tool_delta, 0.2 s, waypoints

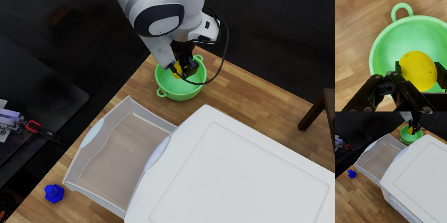R 37 791 573, 0 100 0, -51 0 86, 52. Camera 873, 0 88 48, 100 0 0

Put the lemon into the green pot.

R496502529500499501461
